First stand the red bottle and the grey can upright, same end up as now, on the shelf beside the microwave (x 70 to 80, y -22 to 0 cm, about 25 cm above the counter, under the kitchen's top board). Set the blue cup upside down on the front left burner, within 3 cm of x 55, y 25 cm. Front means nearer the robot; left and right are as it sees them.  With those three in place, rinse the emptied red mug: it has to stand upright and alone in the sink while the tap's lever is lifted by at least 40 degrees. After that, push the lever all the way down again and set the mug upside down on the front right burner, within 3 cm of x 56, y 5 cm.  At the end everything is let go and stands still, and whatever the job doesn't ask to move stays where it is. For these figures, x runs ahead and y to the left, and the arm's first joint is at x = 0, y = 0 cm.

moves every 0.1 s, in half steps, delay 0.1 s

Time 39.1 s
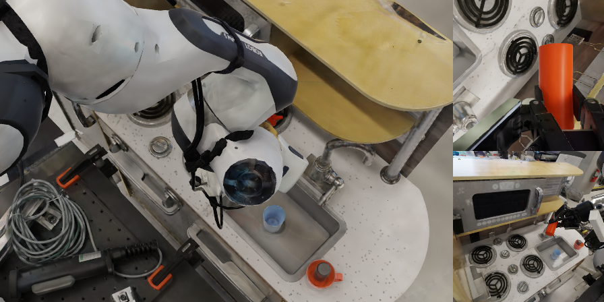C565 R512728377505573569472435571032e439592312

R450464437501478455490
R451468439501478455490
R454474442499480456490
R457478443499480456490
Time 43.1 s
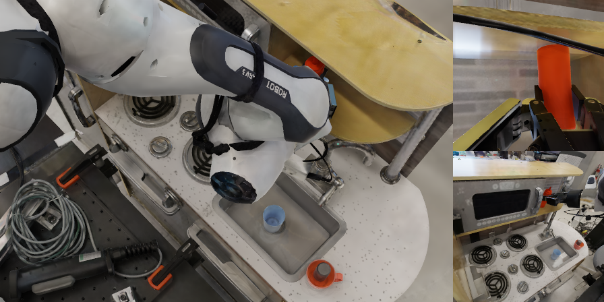C565 R538715393541541581411500545032e440599322

R497500497
hold
hold
hold
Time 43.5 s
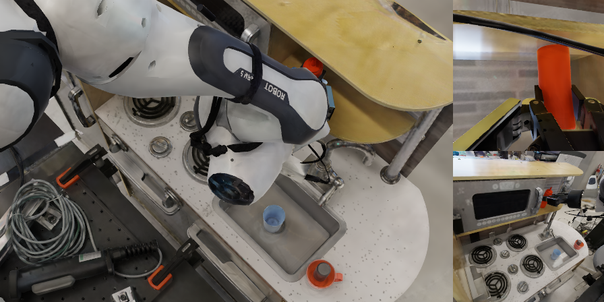C565 R538715392541542581411500545032e439599322

hold
R501500502499498498526
R501500502499498498526
R501500502499498498526
R501498502499498498518
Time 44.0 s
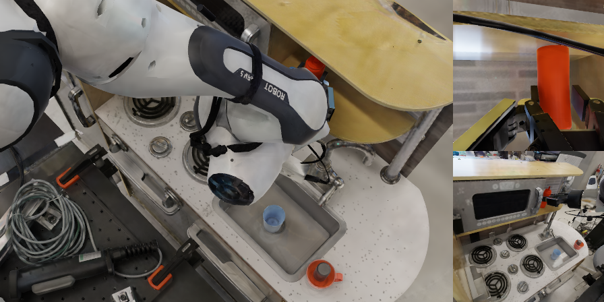C565 R537715392541542581411500545048e439599322

R503496503499498498510
R503496503
R489488476e486486496
R476480451e477470483
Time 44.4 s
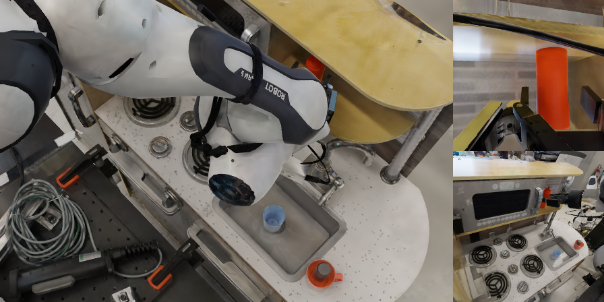C565 R537715392540542581410500545058e439598321

R464474428
R464472439
R457470432505502502500
R453472427507504508500
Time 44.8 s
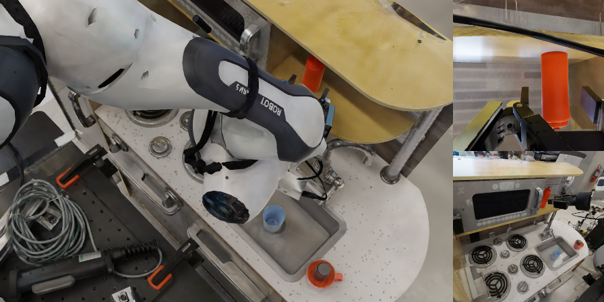C565 R535714382541543580411500546058e437594318

R461478444506502506500
R471484442512508515500
R479490442515512524500
R487502439519518536500
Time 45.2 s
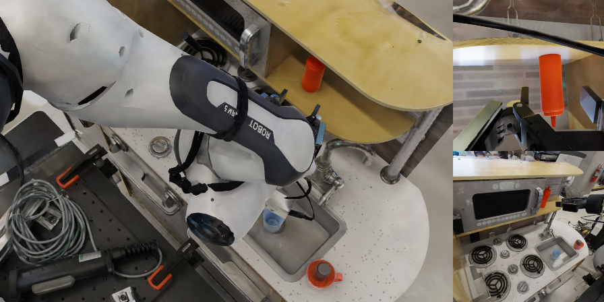C565 R530713374541544580413494548058e436591313

R494508436521522541500
R503512442522524545500
R505516449523524547500
R510518456525524548500
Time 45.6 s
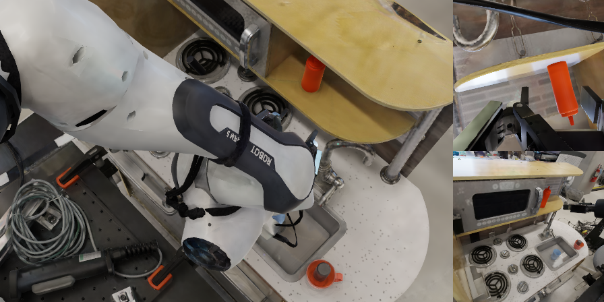C565 R530716364541546579422472557058e437590310

R511522460525524548500
R514528461524524549500
R514534461522524550500
R516536462522524550500
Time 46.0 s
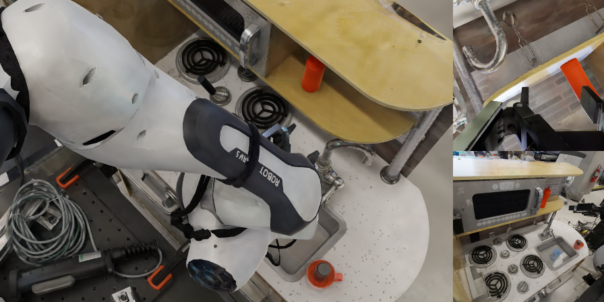C565 R531719357539548578439450561058e440591308

R519536464522526550500
R522536465524526549500
R526538465524526549500
R526538465524524549500
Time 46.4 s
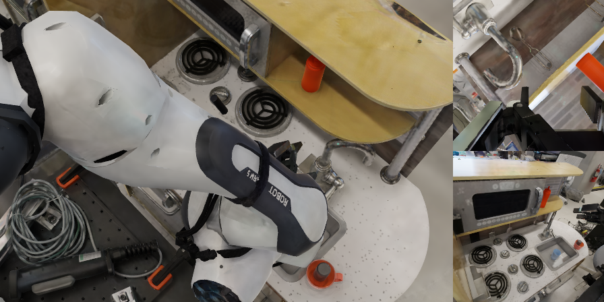C565 R532723351538549578461432562058e443592307

R528540465522524550500
R528540465522524550500
R529540467522526550500
R527542467522526550500
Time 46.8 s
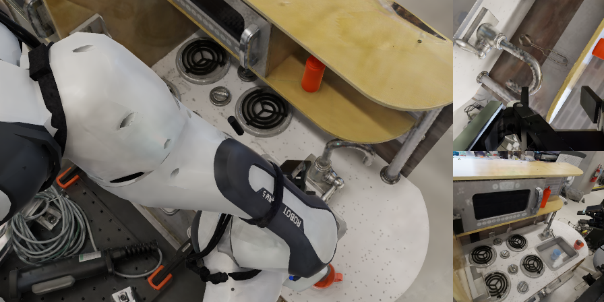C565 R534727345536551578486420558058e447595305

R527542467522526550500
R527542467522526550500
R527544467522526550500
R526544465520526550500
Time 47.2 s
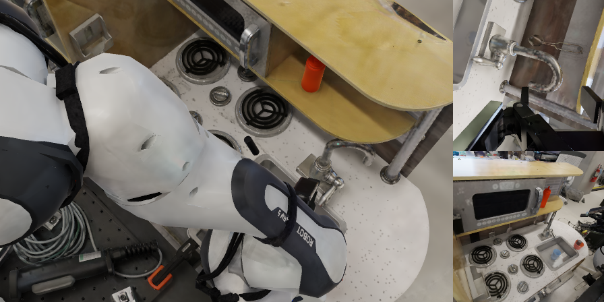C565 R536732339534552578513415551058e451598304

R524544466520526550500
R525544468520526550500
R523544469522526550500
R523546469520528550500
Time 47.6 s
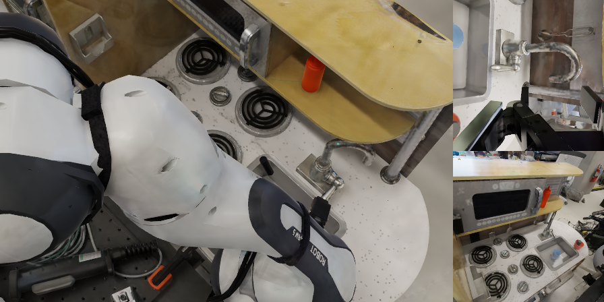C565 R538737333532553578539417540058e456602302

R522548467520528550500
R520548467520528550500
R521548469520528550500
R521548469520528550500
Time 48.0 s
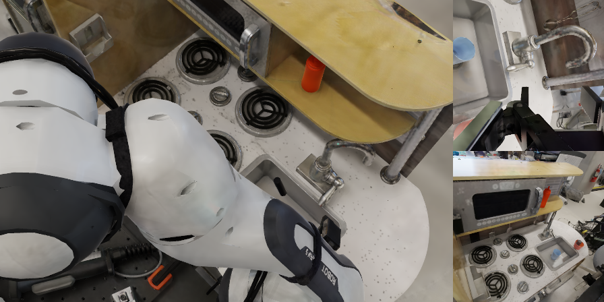C565 R539742327531554578563427526058e460606300

R521550469520528550500
R520550467520528550500
R518550468520528550500
R518550468518528551500
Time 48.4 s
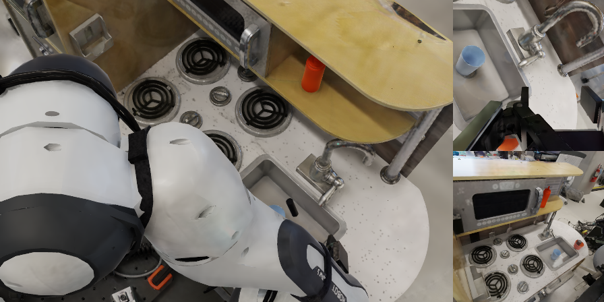C565 R540747322529555578581442511058e464611298

R519552470518528551500
R517552471518528551500
R517552471518528551500
R515552471517528549500
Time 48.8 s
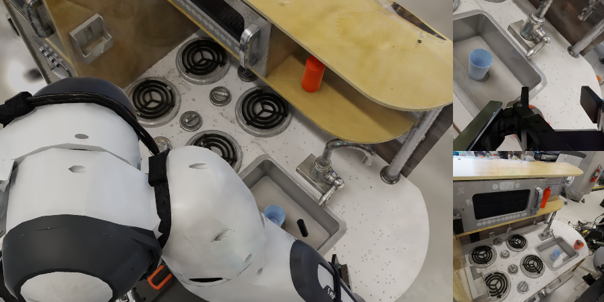C565 R542753316527556578592462495058e467616295

R514548474516526545500
R513542483513522538500
R512536487514518533500
R511530490512514528500
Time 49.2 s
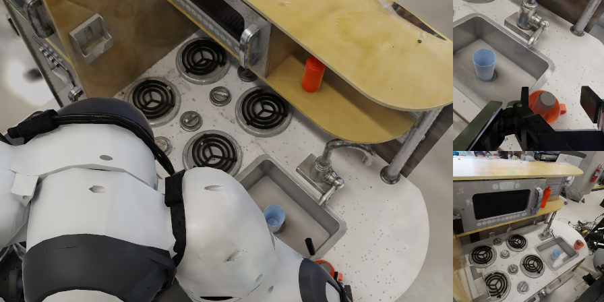C565 R542758312526557578596480482058e470620293

R512528492511512526500
R511526490511512524500
R511522494509510518500
R509520495509508518500
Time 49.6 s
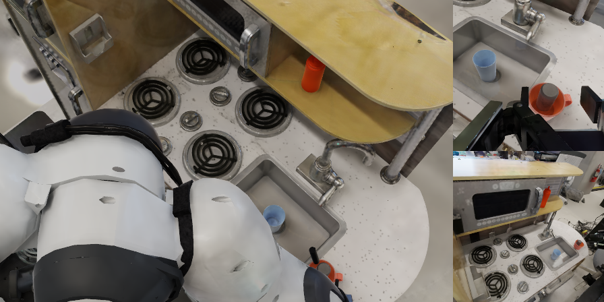C565 R543761310526557578597490476058e471623292

R507522495509510520500
R507520495509508518500
R508516497507506514500
R506514500506504511500
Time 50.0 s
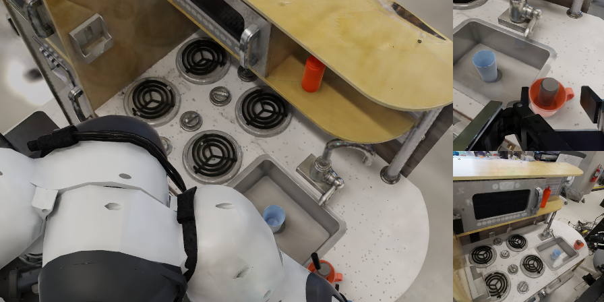C565 R543763309525557578596496472058e472624292

R507510502505502509500
R506508504505502507500
R506508504505500507500
R505508502504500505500
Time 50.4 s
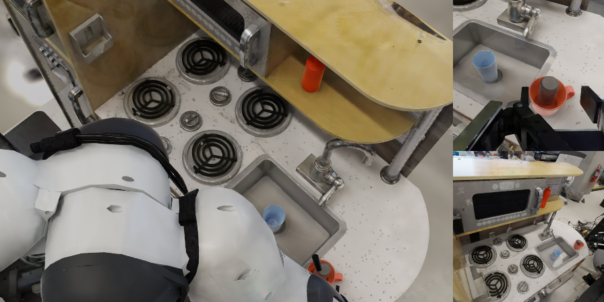C565 R544763309524556579596498471058e472625291

R504508501
R503506497
hold
hold
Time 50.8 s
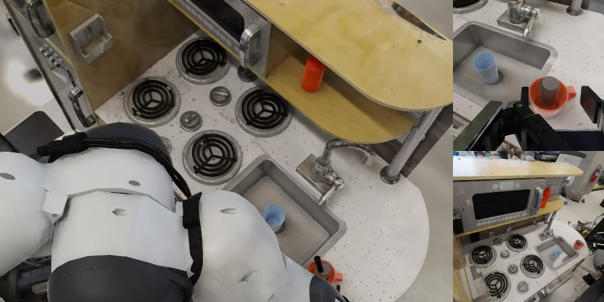C565 R544764309524556580596500471058e473627291

R499496498
R498496501
R498496501
R499496503
R499496503
R499496503
R499496503
R499496503
R499496503
R499496503
R498496501
hold
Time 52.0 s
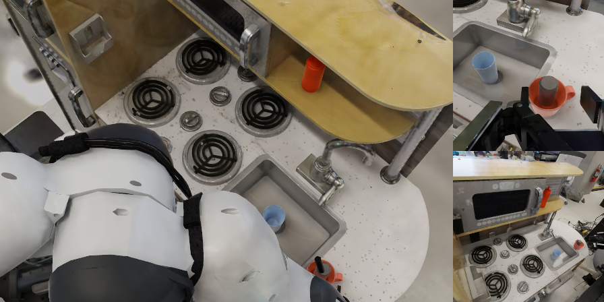C565 R545764309523556580596500472058e473627292

hold
R497500499
R496500499
R496500499
R502510516
R507520532
R509520531
R515530535
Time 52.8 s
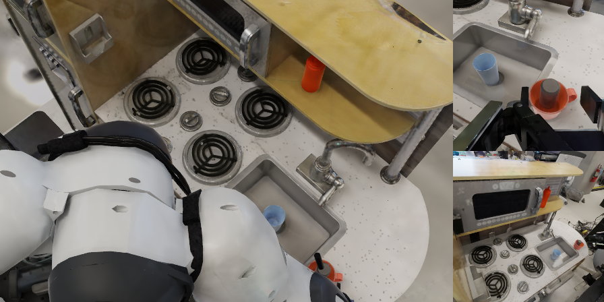C565 R544764312522556580596501473058e473627292

R520538531
R523538522
R526542520499506498500
R529542517499506496500
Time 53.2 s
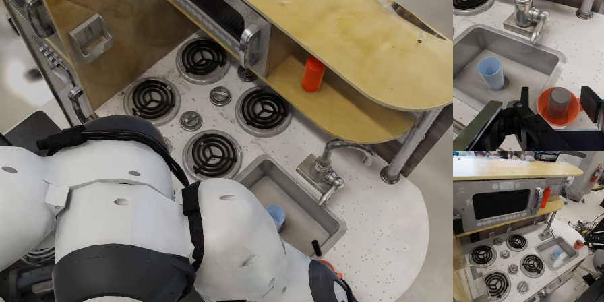C565 R543766316521556580597501474058e473629294

R531542517499506496500
R530536513499506496500
R528536513499506496500
R528534513499508498500
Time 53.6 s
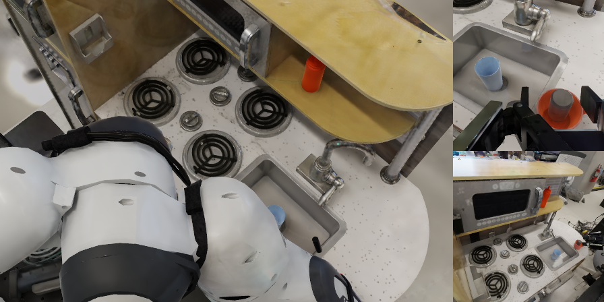C565 R544768318521556580597501474058e473631295

R528536513499508498500
R529538515499506498500
R527534512499506496500
R526530508499506496500
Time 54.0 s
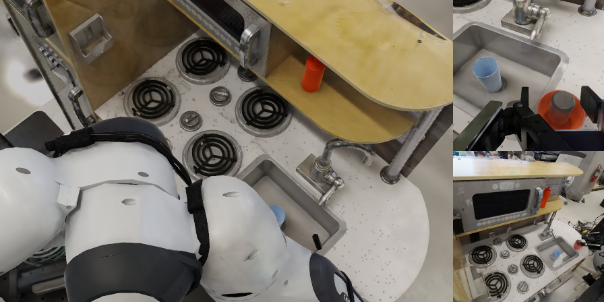C565 R545770319521556580597501474058e474632295

R524526507499506496500
R523524505499506496500
R524522502499508496500
R524522502499508498500
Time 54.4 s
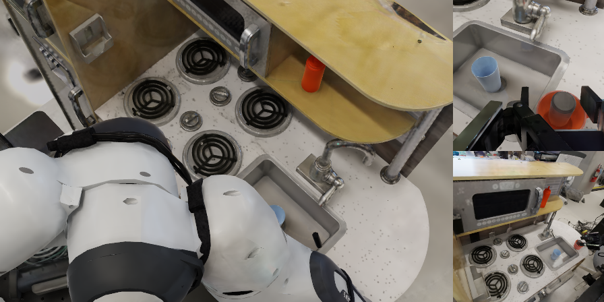C565 R546771320521556580596501474058e474633296

R518522504
R511516502
R507510502
R504502499
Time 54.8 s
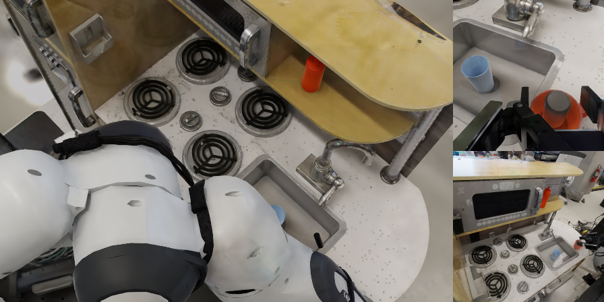C565 R547774320523557579596500471058e474635296

R503496497
R501494497
R499494498
R499494498
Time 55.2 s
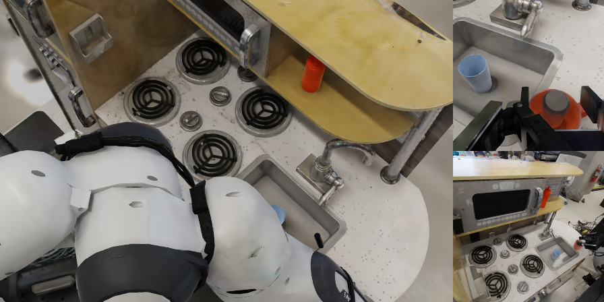C565 R548774320524557579596500471058e475636296

R499494496
R497494497
R497494499
R497494499
R496494501
R496494501
R496494501
R496496501
R494498502
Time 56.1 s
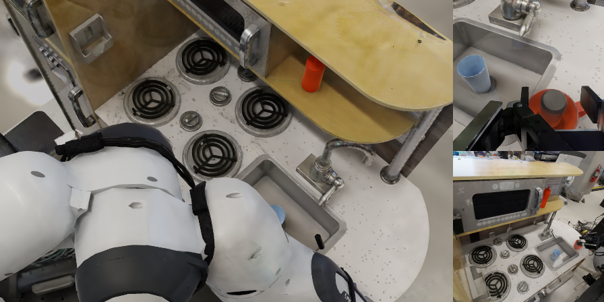C565 R549773320524557579596500471058e475636296

R494498500
R494500500
R494498502
R496498501
hold
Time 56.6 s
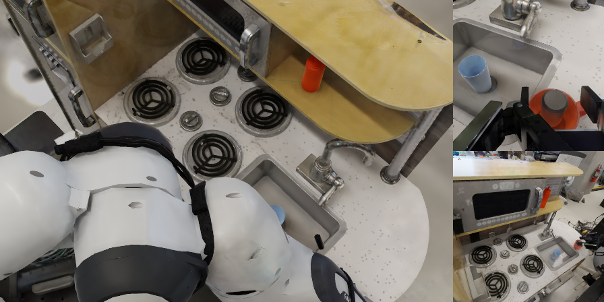C565 R548773320524557579596500471058e475636296

hold
hold
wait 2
R498502501499498498460
R498502501499498498460
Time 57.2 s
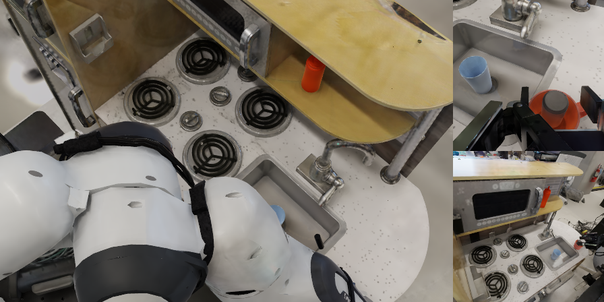C565 R548773320524556579596500471055e475635296

R500502500499498498460
R500502500499498498460
R500502500499498498463
R500502500499498498473
